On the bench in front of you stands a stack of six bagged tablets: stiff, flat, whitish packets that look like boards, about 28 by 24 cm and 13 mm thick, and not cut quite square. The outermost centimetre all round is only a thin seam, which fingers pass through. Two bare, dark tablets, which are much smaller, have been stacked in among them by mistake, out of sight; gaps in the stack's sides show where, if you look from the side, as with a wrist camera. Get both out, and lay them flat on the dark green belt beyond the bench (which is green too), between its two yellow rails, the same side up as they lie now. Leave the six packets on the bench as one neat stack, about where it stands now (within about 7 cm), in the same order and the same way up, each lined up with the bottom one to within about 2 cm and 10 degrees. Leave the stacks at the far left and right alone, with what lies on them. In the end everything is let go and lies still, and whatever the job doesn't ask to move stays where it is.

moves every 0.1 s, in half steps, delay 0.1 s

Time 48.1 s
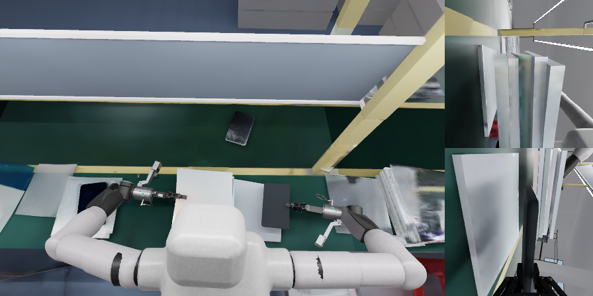C563 R572771320406524524476403503012e625692258 L466766323599500486500400500060e382714274

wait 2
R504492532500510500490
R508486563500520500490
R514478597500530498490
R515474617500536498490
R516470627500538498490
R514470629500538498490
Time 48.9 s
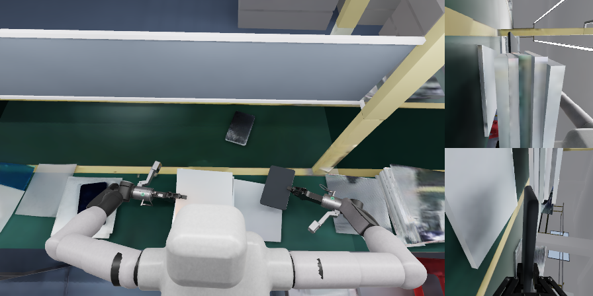C563 R576768341415526546476404512012e625692258 L466766323599500486500400500060e381714274

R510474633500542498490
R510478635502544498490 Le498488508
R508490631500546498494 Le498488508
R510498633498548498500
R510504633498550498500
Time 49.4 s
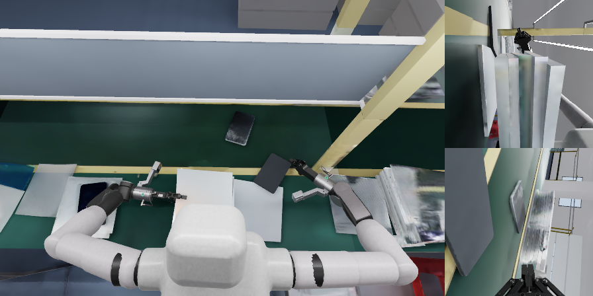C563 R581765375442530576480405523000e624698260 L466766323599500486500400500060e381713275

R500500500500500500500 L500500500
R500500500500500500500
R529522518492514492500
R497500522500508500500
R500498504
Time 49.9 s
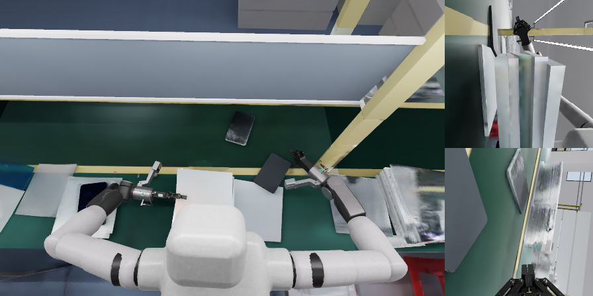C563 R583766385454532583482405527000e622704261 L466766323599500485500400500060e381713275

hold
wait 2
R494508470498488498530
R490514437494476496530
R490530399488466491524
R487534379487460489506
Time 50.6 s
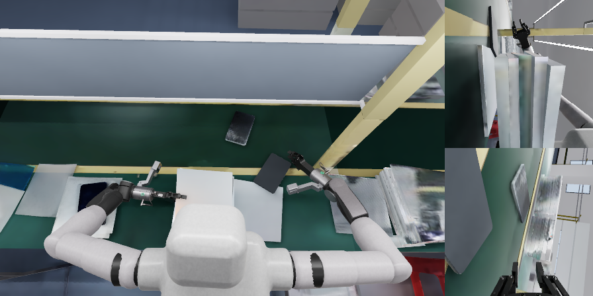C563 R581767377445534576478406526027e623701260 L466766323599500486500400500060e381713275

R489542379485460489500
R491544387487462491500
R492556425490474493500
R496568460492484496500
R491568481496490500500
